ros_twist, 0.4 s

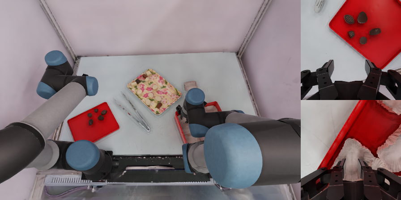R 235 -153 32, 10 2 -99, -68 -73 -8, 24. L 334 408 144, -1 1 -100, -94 34 1, 59. Camera -189 2 960, 51 3 -86, -1 -100 -4

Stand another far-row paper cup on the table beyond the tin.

right_twist: {linear: {x: 0.001, y: -0.008, z: 0.048}, angular: {x: 0.00, y: 0.00, z: 0.01}}
right_gripper: {position: 0.024}
left_twist: {linear: {x: 0.000, y: 0.000, z: 0.000}, angular: {x: 0.00, y: 0.00, z: 0.00}}
left_gripper: {position: 0.060}
